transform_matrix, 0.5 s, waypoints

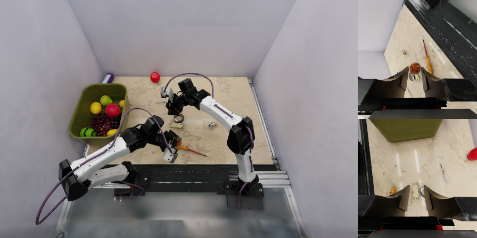R 355 125 184, 7 78 -62, 100 -6 4, 43. L 154 60 203, 5 -81 -58, -67 40 -62, 33. Camera -163 31 953, 51 4 -86, 9 -100 1
right matrix: 0.005 0.997 0.075 0.355 0.617 -0.062 0.784 0.125 0.787 0.042 -0.616 0.184; gripper: 0.043
left matrix: -0.740 -0.671 0.048 0.154 -0.418 0.402 -0.815 0.060 0.528 -0.623 -0.578 0.203; gripper: 0.033

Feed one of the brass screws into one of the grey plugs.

right matrix: -0.130 0.980 -0.152 0.307 0.658 0.200 0.726 0.177 0.742 -0.005 -0.671 0.127; gripper: 0.033
left matrix: -0.593 -0.805 0.012 0.117 -0.371 0.260 -0.891 0.119 0.715 -0.533 -0.453 0.218; gripper: 0.000
